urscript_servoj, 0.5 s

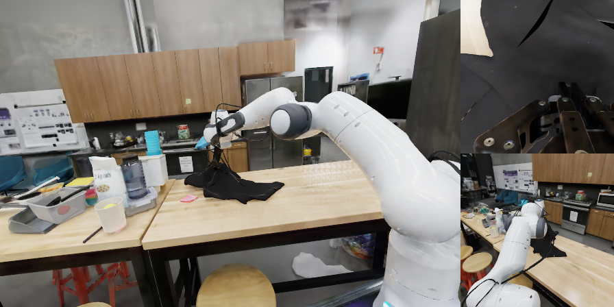R joints 18 48 3 -60 -5 128 138, 800 290 111, 30 11 -95, 86 -45 22, 9. Camera -216 455 451, 94 -24 -25, -27 -96 -9
servoj([0.3153, 0.8422, 0.0571, -1.0522, -0.0838, 2.2316, 2.4042])
rq_move(228)

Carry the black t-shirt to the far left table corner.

servoj([0.3218, 0.8393, 0.0531, -1.0878, -0.0871, 2.2830, 2.4151])
rq_move(255)
